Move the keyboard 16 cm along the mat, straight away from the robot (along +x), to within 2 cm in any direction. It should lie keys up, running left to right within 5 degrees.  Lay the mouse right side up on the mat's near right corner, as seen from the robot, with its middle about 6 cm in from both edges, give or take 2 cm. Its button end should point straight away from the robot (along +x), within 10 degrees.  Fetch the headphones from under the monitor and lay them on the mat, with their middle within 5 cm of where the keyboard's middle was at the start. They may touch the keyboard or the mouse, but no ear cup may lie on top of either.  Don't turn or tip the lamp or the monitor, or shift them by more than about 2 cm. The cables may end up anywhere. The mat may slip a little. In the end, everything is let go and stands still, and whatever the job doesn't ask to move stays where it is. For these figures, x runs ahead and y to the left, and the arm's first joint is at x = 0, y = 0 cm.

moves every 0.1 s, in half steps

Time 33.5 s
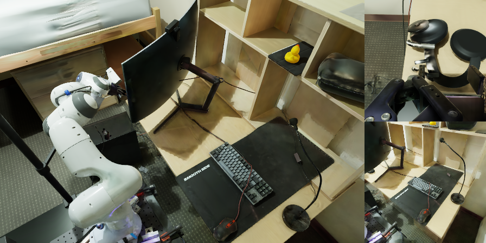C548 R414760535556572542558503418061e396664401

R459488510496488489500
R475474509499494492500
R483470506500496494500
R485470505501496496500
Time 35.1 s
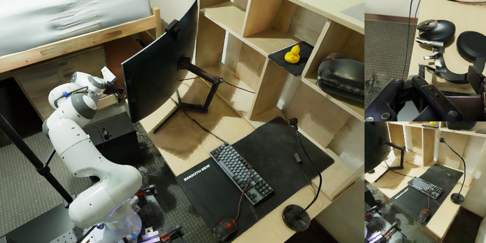C548 R410757536558569544561500421061e395666401

R499502496
hold
hold
hold
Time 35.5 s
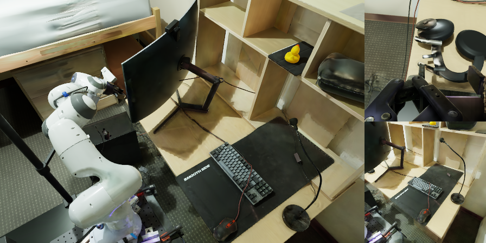C548 R410758535558569543561499420061e395666401

hold
R510526509498486505500
R521550516494476508500
R532574525489464510500
R540586528487460511500
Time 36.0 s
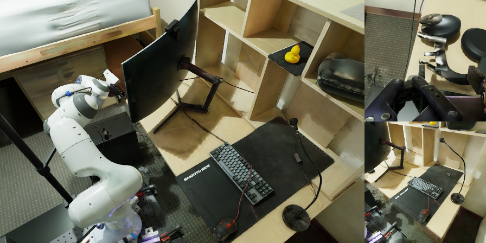C548 R412764537551572547568500427061e397666402

R537578532489468510500
R530568536494478506500
R520558538497486503500e518560527
R510554541499490503500e509570525
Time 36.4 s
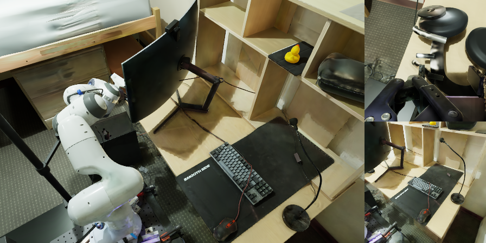C548 R418771538545575549574499433061e402667406

R499542540501492502500
R496530537502492499500
R495520534502492499500
R494514530502494499500
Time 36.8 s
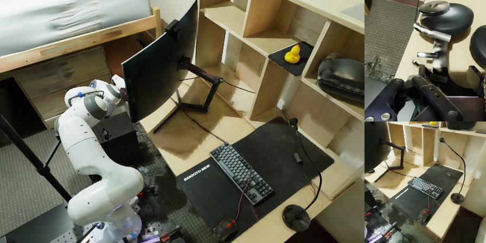C548 R419775540544575548575499433061e402671407

R495512527502494499500
R497512527
R498512524
R495508521
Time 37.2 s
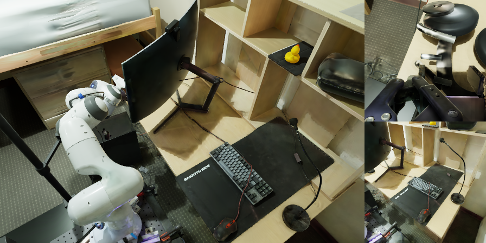C548 R419777542544575549576499435061e402674408

R495502515
R497496510
R499494504
R500494500
